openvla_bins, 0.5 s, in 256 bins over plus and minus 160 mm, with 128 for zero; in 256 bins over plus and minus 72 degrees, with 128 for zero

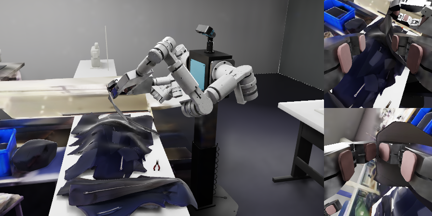R -338 -127 1802, -95 14 -27, -10 68 73, 14. L -234 -83 1590, -47 31 83, 77 -32 56, 71. Camera 879, 0 -94 -34

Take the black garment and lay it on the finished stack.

159 135 48 131 89 135 34 124 121 133 129 128 126 177
